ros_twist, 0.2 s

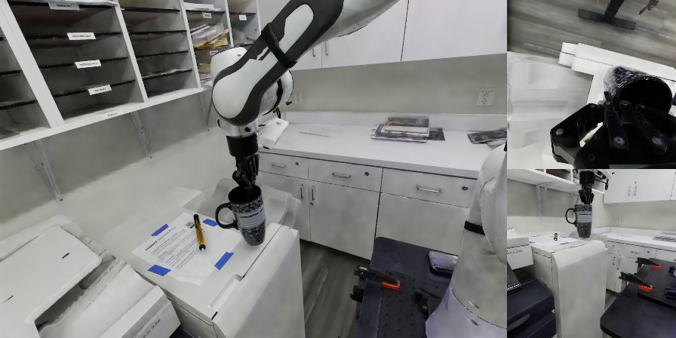R 492 -71 168, -3 -1 -100, -16 99 0, 7. Camera 174 403 518, 48 -75 -45, -87 -48 -12

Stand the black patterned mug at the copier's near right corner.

twist: {linear: {x: 0.002, y: -0.001, z: -0.027}, angular: {x: 0.00, y: 0.00, z: 0.00}}
gripper: {position: 0.001}
